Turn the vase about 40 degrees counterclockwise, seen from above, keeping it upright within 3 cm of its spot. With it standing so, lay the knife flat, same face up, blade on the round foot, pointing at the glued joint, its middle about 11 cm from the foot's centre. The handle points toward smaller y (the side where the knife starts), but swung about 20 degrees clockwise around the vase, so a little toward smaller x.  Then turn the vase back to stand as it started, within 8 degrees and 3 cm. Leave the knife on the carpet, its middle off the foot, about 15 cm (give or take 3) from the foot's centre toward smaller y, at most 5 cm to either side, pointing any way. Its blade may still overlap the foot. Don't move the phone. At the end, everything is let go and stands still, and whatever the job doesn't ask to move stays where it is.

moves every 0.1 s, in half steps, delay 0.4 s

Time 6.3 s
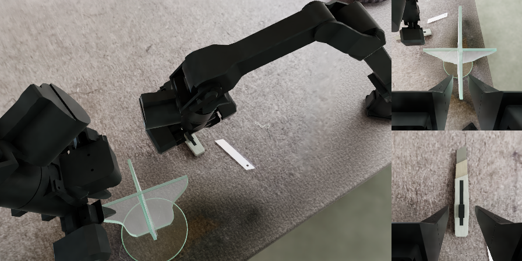C559 R493659349485595527584498554046 L467617291539591515537499407028

R500508500 L504506501
R500508500 L502504501
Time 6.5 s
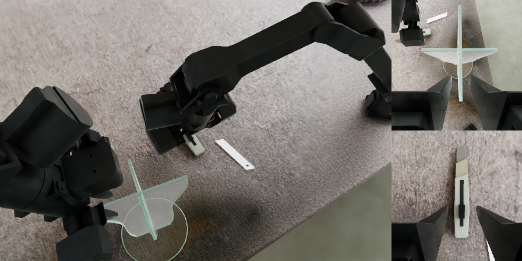C559 R493660349485595527584498554046 L467618291539591515537499407028

R500510500 L502506501
R500510500 L503508503
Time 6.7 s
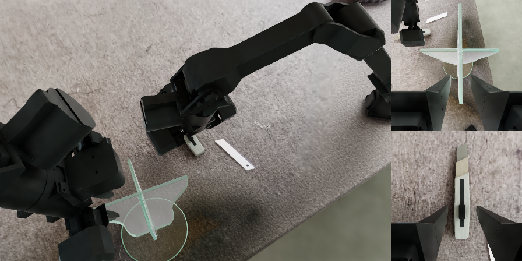C559 R493661349485595527584498554046 L468619291540591515537499407030

R500510500 L504506501
R500510500 L502506501
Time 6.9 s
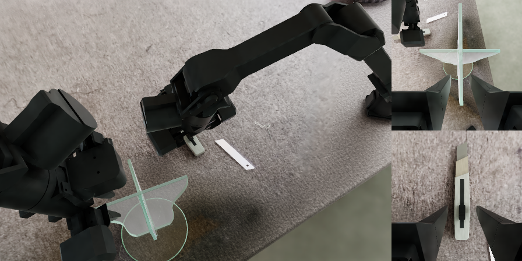C559 R493662349485595527584498554046 L468620291540591515537499407030

R500506500 L502504501
R500502500500500500460 L500504500502500501470
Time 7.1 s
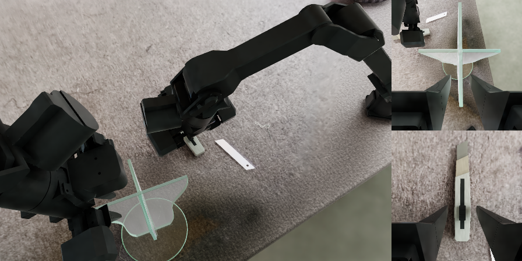C559 R493663349485595527584498554046 L468620291540591515537499407030

R500502500500500500460 L500502500502500501470
R500500500500500500468 L500500500500500500484
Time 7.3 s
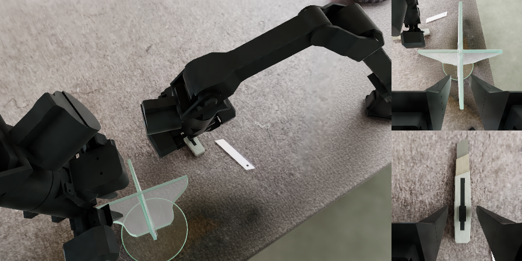C559 R493664349485595527584498554046 L469621291540591515537499407030

R502500501500500500477
R500500500500500500477
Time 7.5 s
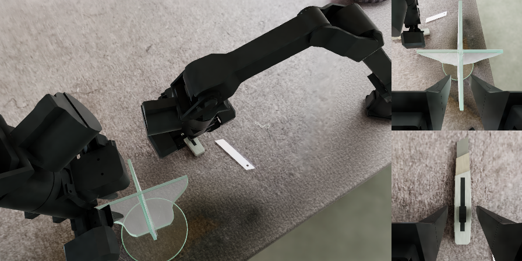C559 R493664349485595527584498554039 L469621291540591515537499407023

R500500500500500500477
hold
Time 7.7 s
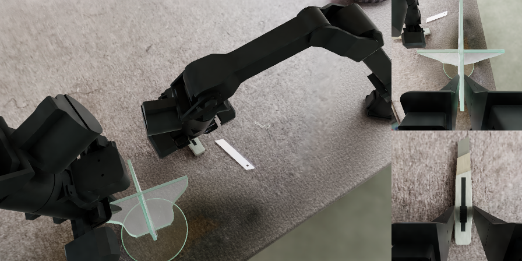C559 R493664349485595527584498554024 L469622291539591515537500407003

hold
hold
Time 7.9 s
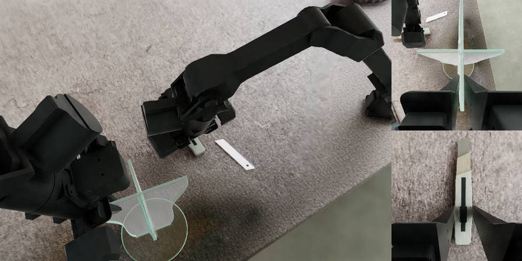C559 R494664349485595527584498554024 L469622291539591515537500407003

hold
R503488499 L500500500500496500498
R505478497500498500490 L503498499500494500498
R504468493500496500490 L501500498500492500498
R502474492 L501500498500494500498
R509486486500490500490 L501502498500492500498
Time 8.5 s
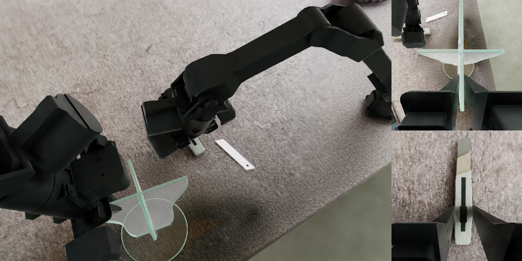C559 R494664349485595527584498554024 L469622291539591515537500407003

R516496482500486500490 L501500496500490500498
R520498477500482500490 L501500498500488500498
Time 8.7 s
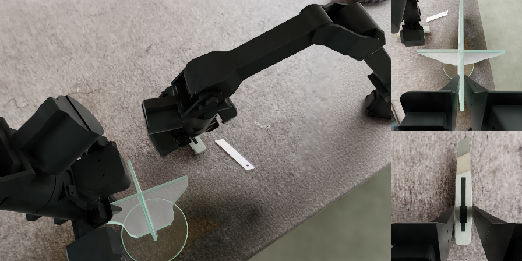C559 R494662348485595527584497554024 L469621291539591516539499408003

R518496476499484502490 L501500498500488500498
R516498482500486500490 L501502496500492500498
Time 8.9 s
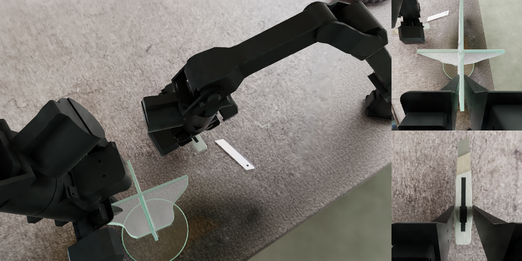C559 R494660348485595527583497555024 L469621291539591516540499408003

R516498482500486500490 L501500496500490500498
R518498478499486502490 L501500496500488500498
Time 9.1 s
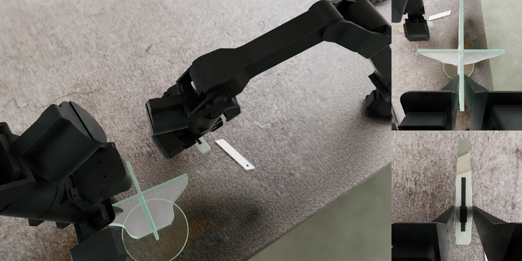C559 R496659346484595526580497559024 L469622291538591518543500410003

R518500476499484502490 L501500496498486499498
R520500477500484500490 L501500496498486499498
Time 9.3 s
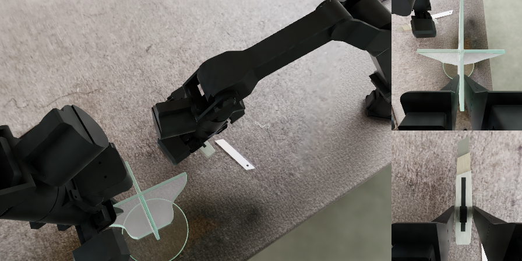C559 R498659344482595525576497565024 L469622290537591519547500412003

R519500479500486500490 L503500497500488500498
R517498480500486500490 L503500497500486500498
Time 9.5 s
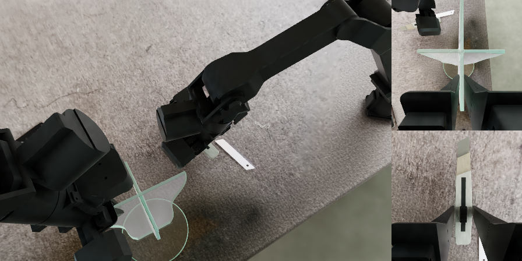C559 R500659342481595524573497568024 L470622290536591521550500413003

R518498478500484500490 L503500497501486498498
R520498477500482500490 L503500497501484498498
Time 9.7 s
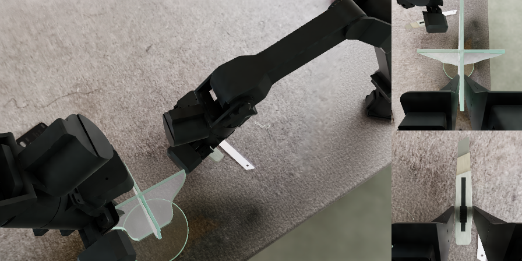C559 R501659340480595523570498571024 L470622290536591522553500415003

R520500477499482502490 L501500496500486500498
R518500478499486502490 L501500496500486500498
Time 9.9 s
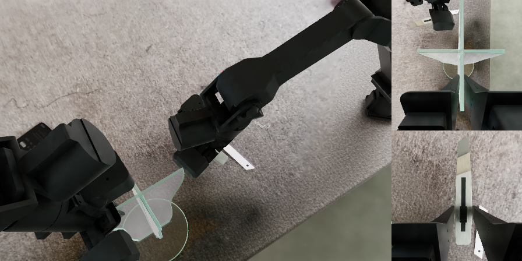C559 R504659338479595522566497575024 L470622289534591524557500418003

R518500478500486500490 L503500497500486500498
R518498476500484500490 L503500497500486500498
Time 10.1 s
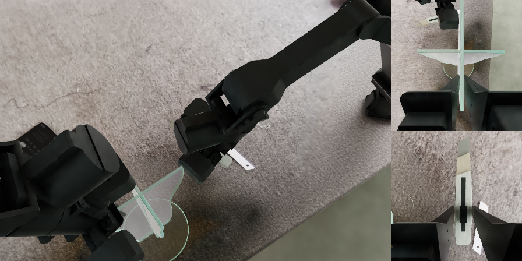C559 R506659336478595520561497579024 L470622289533591526561500421003

R518498476500484500490 L503500497498484499498
R518498476499484502490 L503500497500484500498
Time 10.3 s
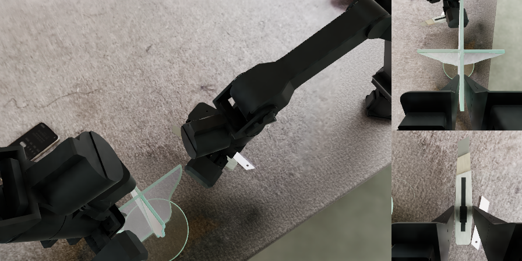C559 R508659334476595519556498583024 L471621288532591527565500424003

R517500480499486502490 L503500497500486500498
R514500477500484500490 L503500497500486500498
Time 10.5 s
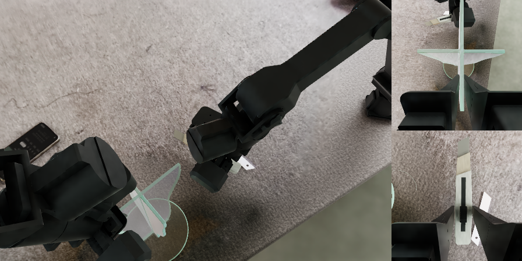C559 R509659332476595518554498584024 L471621288531591529568500426003

R509500471500482500490 L503500497500486500498
R507498471500482500490 L503500499500486500498
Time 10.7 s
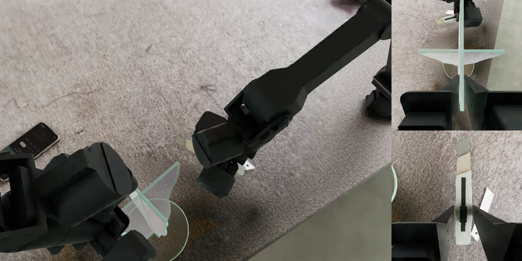C559 R512659329475595516547497588024 L471622288529591530572500431003

R507500471500482500490 L503500499500486500498
R506498477500486500490 L503500499500488500498
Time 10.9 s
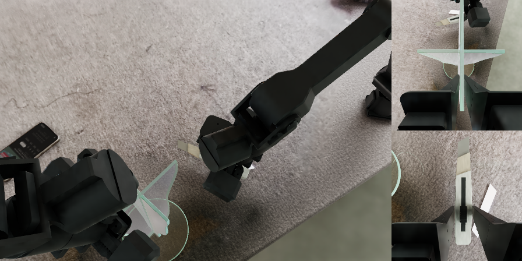C559 R513659327473595515543498590024 L472621287527591532575500434003

R506498477500486500490 L501500498500488500498
R505500472499486502490 L503500499500488500498
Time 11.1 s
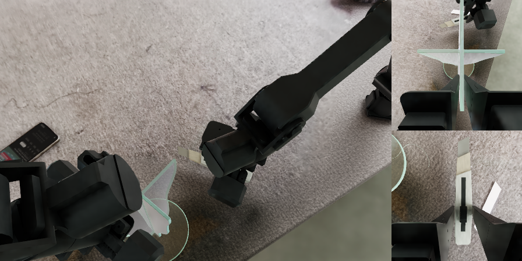C559 R514660325473595513537498593024 L472621287526591533578500438003

R506500470499482502490 L503498499500488500498
R508500469500482500490 L503498499500490500498
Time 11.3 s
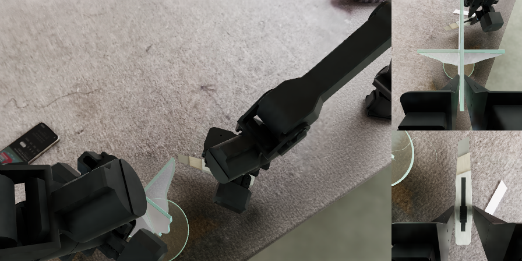C559 R515660322472595512531497595024 L472621287524591534581500441003

R506500477500486500490 L503500499501492498498
R504500474500486500490 L502500501501492498498
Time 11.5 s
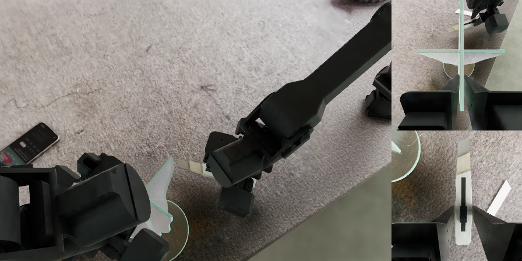C559 R515659320472595510527498596024 L473621287523591535583500444003

R507500473500484500490 L500500500500494500498
R505500472500484500490 L500500500500494500498
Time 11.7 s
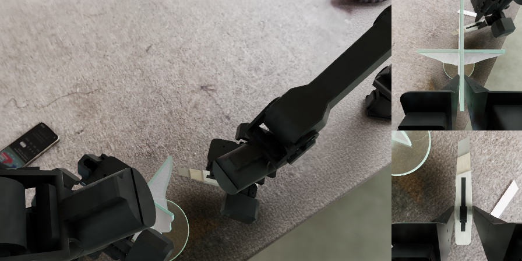C559 R516660317471595508521498598024 L473621286521591536585501447003

R504500476500486500490 L502500501
R503500478500488500490 L502500501500496500498
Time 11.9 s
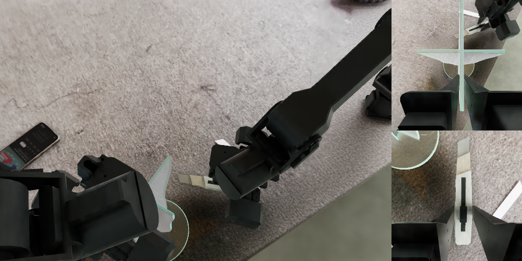C559 R517660315471595507517498599024 L473621286521591536586500449003

R504500482500490500490
R504500482500492500490
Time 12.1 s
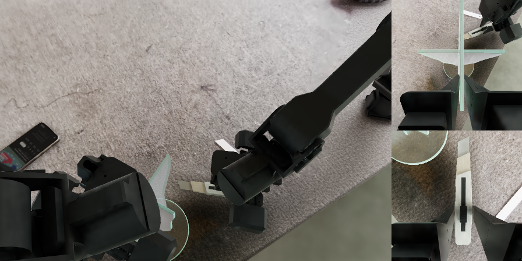C559 R517660313471595506512498599024 L473621286520591537587500451003

R503498484498492499490
R503500484499492502490
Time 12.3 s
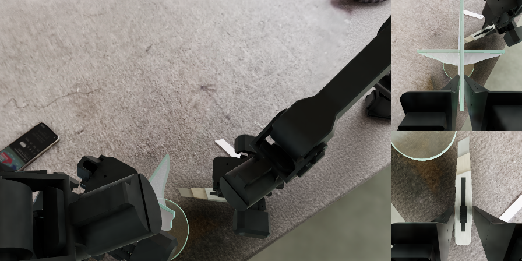C559 R518660310470595504506498600024 L473621286520591537588500452003

R503498484499492502490
R502500488500492500490
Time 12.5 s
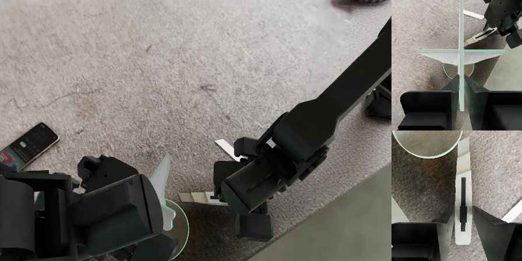C559 R518660308470595503503498600024 L473621286520591537588500453003

R501500490500494500490
R501500490500494500490
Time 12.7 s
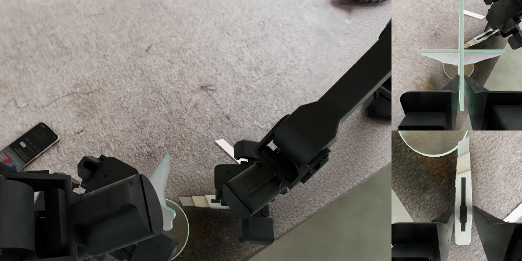C559 R519660307471596502500498600024 L474621286520591537588500453003

R502498488
R502498488500494500490
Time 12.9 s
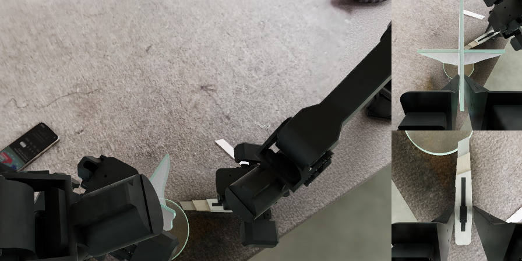C559 R519660305470595501498498600024 L474621286520591537588500453003

R501500490
R501500490498494499490 L501500498500498500519
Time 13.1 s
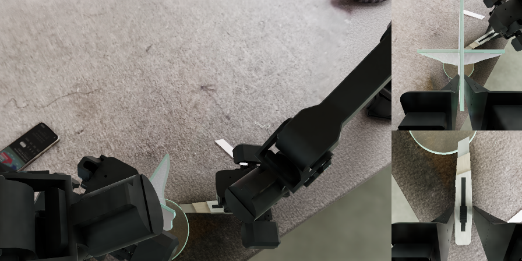C559 R519660305470595501495498600024 L474621286519591537588500453003

R501500490498494499490 L501498498500498500519
R501498490500494500490 L500498500500500500516
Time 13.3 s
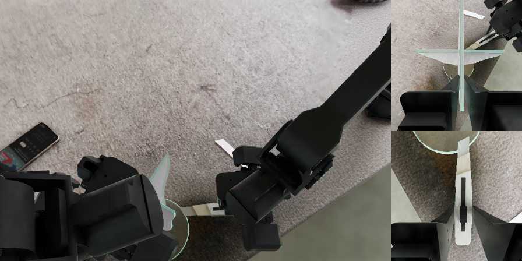C559 R519660303470595500494498600024 L474621286519591537588500453003

R501500490500494500490
R501500490
